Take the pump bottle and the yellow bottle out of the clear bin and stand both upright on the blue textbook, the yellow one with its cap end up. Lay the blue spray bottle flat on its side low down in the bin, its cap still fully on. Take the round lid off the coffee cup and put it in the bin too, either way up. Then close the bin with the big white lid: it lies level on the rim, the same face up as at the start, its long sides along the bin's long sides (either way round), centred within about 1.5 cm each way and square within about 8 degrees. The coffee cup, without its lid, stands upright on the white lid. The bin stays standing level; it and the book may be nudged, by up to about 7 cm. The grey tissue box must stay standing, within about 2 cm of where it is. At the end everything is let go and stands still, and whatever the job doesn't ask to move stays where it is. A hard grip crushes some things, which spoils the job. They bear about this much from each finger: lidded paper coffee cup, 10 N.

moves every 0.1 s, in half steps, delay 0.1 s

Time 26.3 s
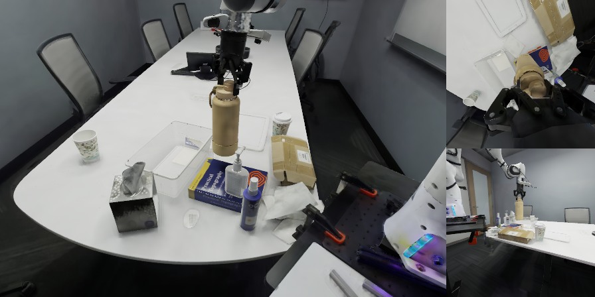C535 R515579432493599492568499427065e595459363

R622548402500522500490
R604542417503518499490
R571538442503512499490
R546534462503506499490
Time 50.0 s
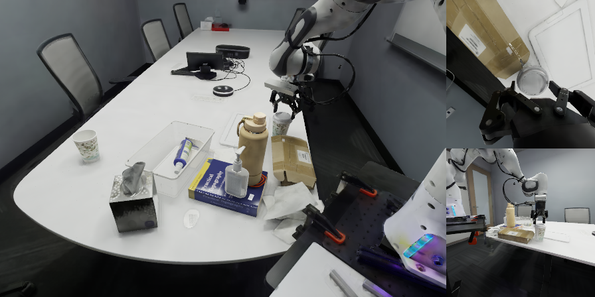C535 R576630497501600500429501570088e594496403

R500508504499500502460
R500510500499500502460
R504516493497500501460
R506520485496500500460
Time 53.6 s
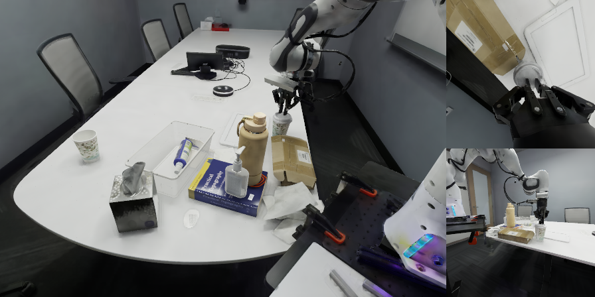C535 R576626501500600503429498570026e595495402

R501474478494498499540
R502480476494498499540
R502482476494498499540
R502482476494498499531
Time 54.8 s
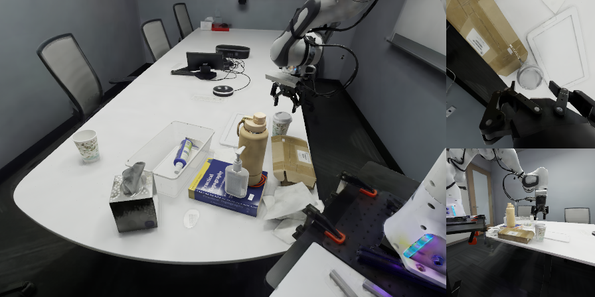C535 R576622497500600500428500570088e595491400

R501502505
R501502505
R499502506
R499502506
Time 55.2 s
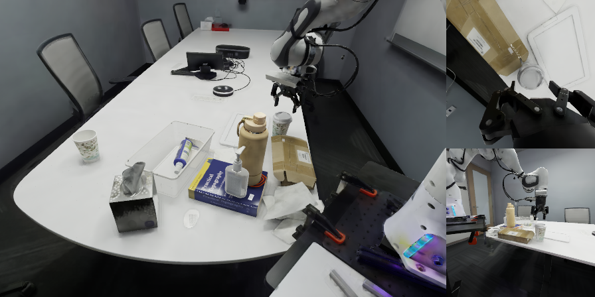C535 R576622497500600500428501569088e595492401

R497502505
R497502505
R497502505
R498518508
R497536512
R497548512
R496556514
R497556517
R496550519
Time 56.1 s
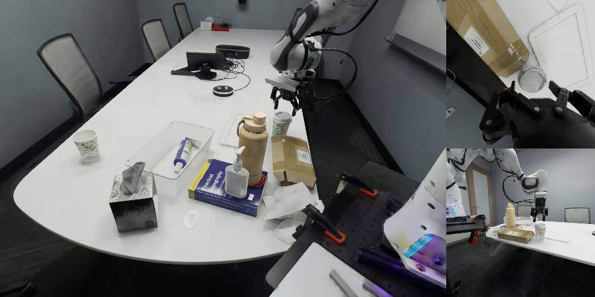C535 R576627497501600499428501570088e595494401

R496536519
R494524518
R494514518
R496512514
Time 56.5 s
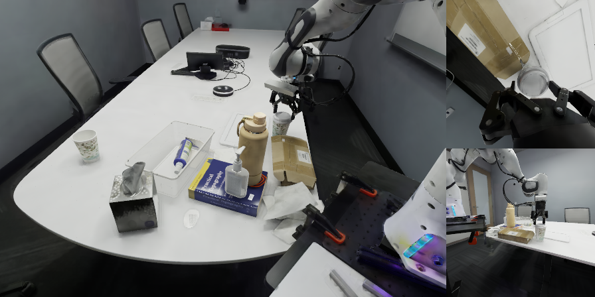C535 R576631497501600500428501570088e594497403

R496512514
R496512514
R497512512
R498510508
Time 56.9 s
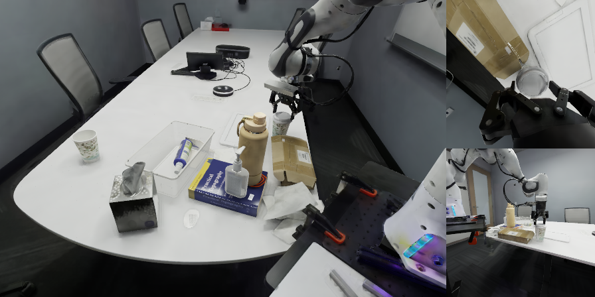C535 R576631498501600500428501570088e594497403

R500506504
hold
hold
R500496500
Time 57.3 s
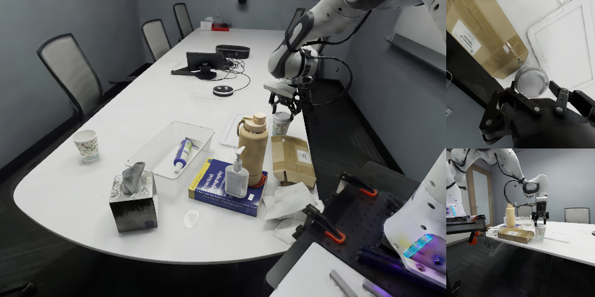C535 R576633499501600500428500570088e594499404

R498496499
R498498496
R498498496
R498498496
R498498496
R498498496
R499498497
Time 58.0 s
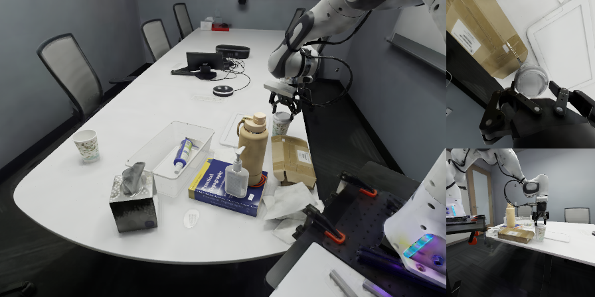C535 R576633499500600500428500570088e594499404

R502498497
R502498497
R502498497
R499498497
R499498497
R499498497500502500460
R501498498500502500460
R502498497500502500460
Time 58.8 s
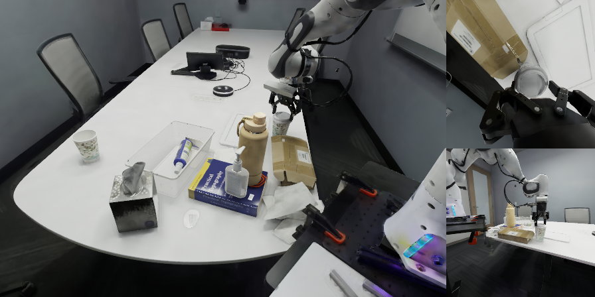C535 R576633499500600500428500570077e594499404

R502498497500502500460
R502500497500502500460
R502498497500502500460
hold
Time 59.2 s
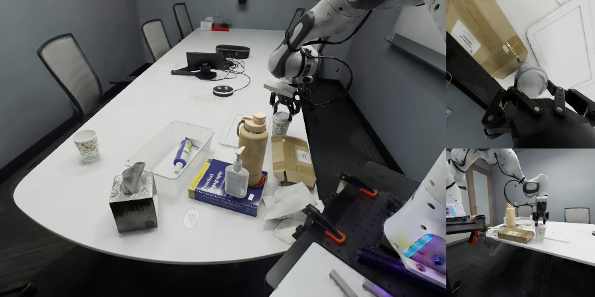C535 R576633499500600500428500570076e594499404

hold
hold
hold
hold
hold
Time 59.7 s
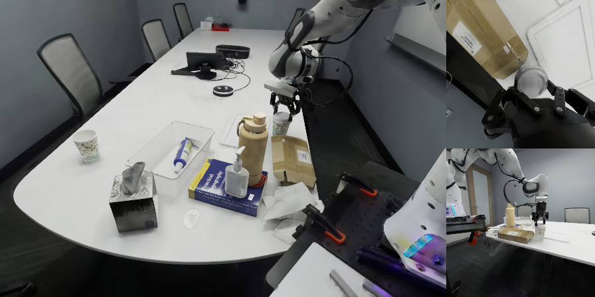C535 R576632499500600500429500570076e594498404

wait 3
R496474500
R491444499
R460432497
R429430491
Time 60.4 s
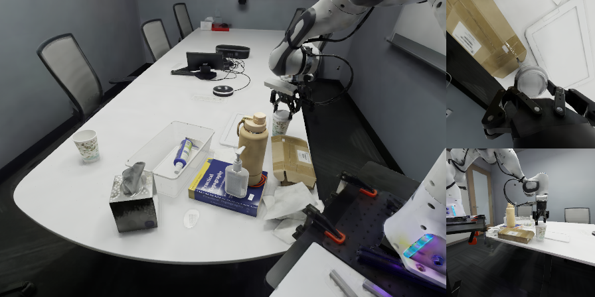C535 R575628500499600502429498571076e593496402

R399450483
R379472480495498497490
R373488484494498494490
R373494491494498494490
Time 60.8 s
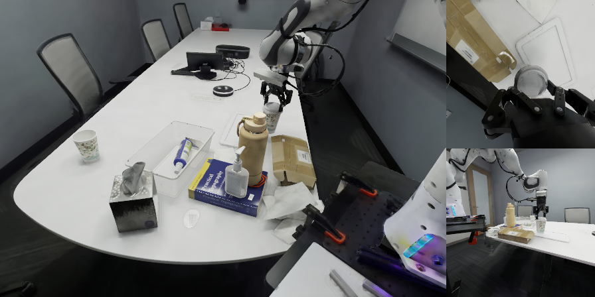C535 R561621498498600502429497571076e590493399

R377498500496498495490
R379504508497498494490
R402526512497498494490
R424544516497498494490
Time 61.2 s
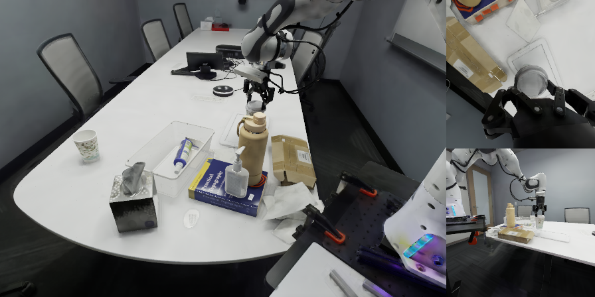C535 R542618495497600501429497570076e583495398

R456562516499498495490
R478572517499500495490
R492558518499500495490
R493540519
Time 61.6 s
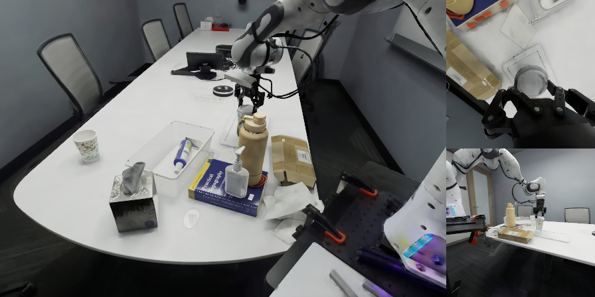C535 R535625494498600500429499571076e579501399

R494522522
R495512520
R496510519
R498512515
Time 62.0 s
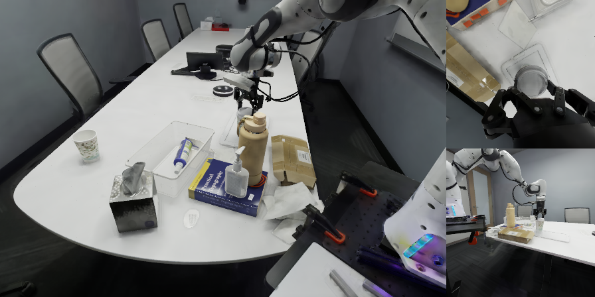C535 R534626495498600500429499571076e578504400

R499512513
R500506512
R499500509
R499494506
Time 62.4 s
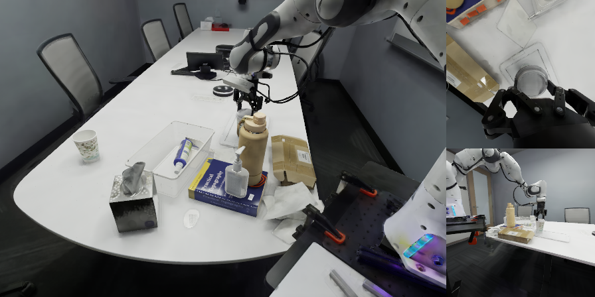C535 R534629497500600500429500570076e578507400

R499494502
R501494498
R502498497
R502500497
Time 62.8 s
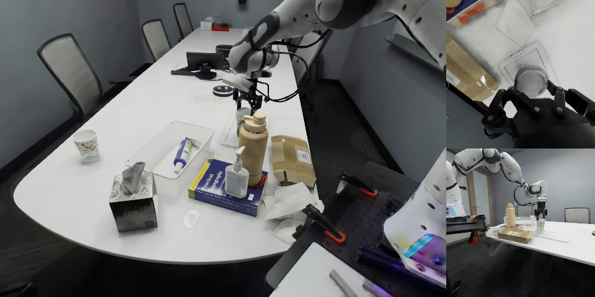C535 R534628497500600500429500570076e578507401

R502500497
R502500497
R502500497
R502500497
R502500497
R502500497
R502500497
R503504495
R504508493
R503510495
R502510497
R500512500
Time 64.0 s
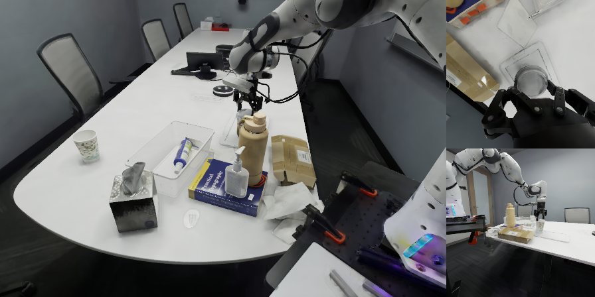C535 R534629496500600499429501570076e578507401

R499512502
R498516503
R498518503
R498520503
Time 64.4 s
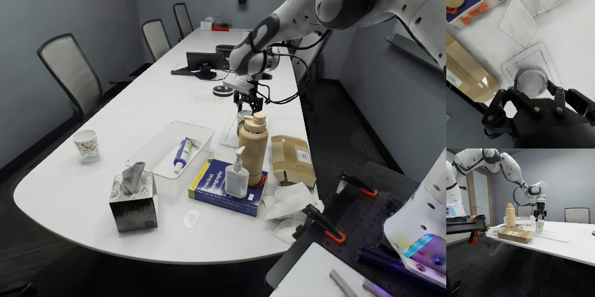C535 R535631495501600498429502570076e578508401

R495518504
R493514508507498504490
R491514511509498505490
R491512511510498506490
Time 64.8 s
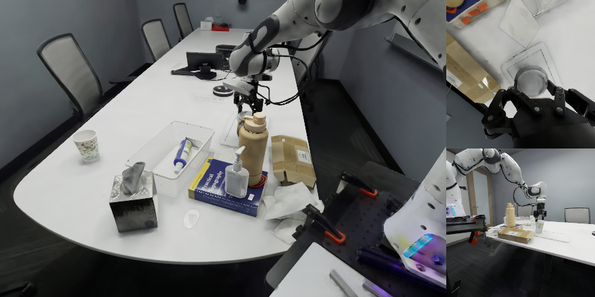C535 R535631495501600498429502570076e578508401

R490512508509498508490
R491510507509498508490
R491508504510498511490
R491508504510498511490
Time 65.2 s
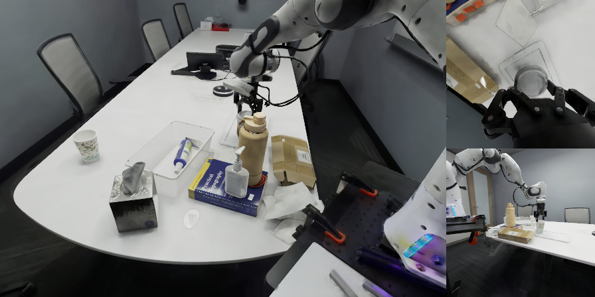C535 R535631497500600501429499570076e578508401

R490508501510498511490
R488508500509498512490
R488508500509498512490
R488508500508498514490
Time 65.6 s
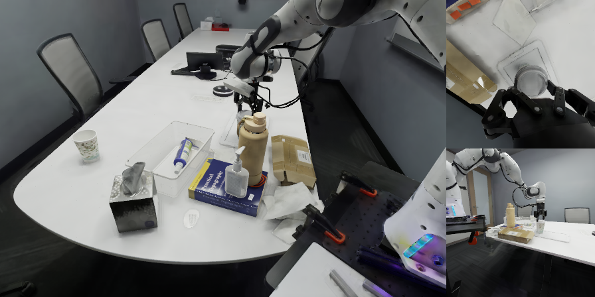C535 R534631497498600505429495570076e578506400

R489508498508498514490
R489508498510498515490
R490508497510496515490
R491508495510496518490
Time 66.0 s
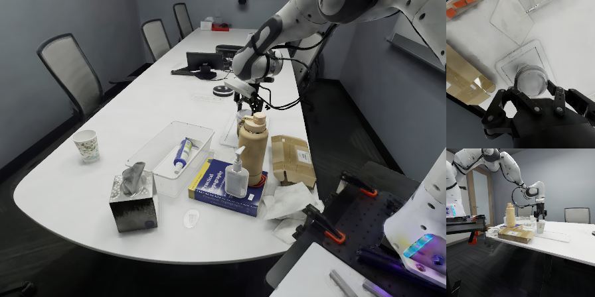C535 R534630498495600508429491570076e579505400

R492506493512496519490
R492500493509498517490
R493492491506498513490
R493476491504498509490
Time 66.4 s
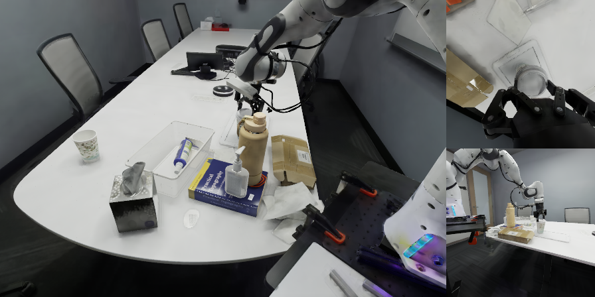C535 R534630498491599512430485569076e580502400

R491458492502498508490
R491426492502498508490
R491400492502498508490
R493416489500498507490
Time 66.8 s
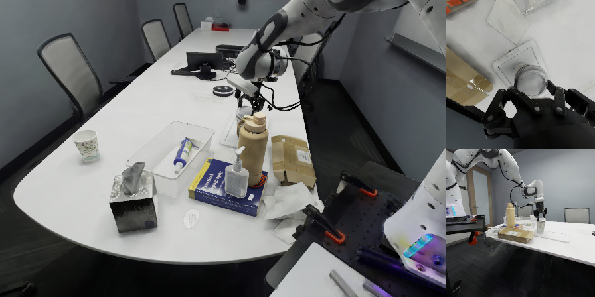C535 R534625499490598514430483569076e581499399

R496440484497498505490
R498470480497498505490
R497488482
R496496484
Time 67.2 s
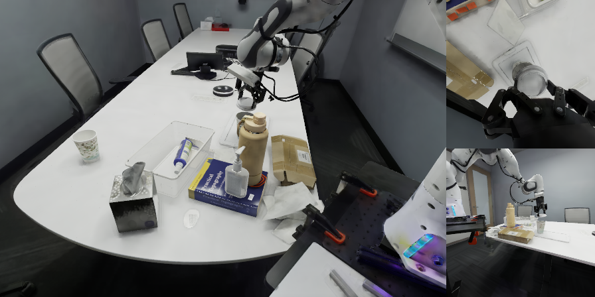C535 R534617499489598515430482569076e582494397

R494494487
R493490491
R493490496
R497492498
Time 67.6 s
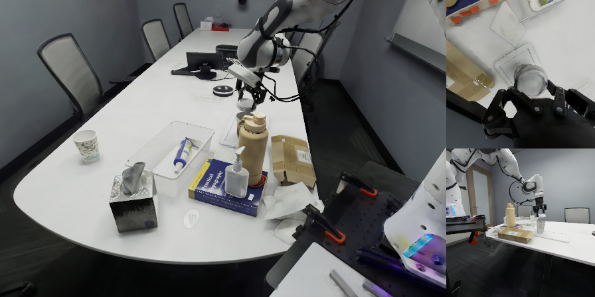C535 R533617497487598513430482569076e583493396

R497496501
hold
R501502503
R500504504
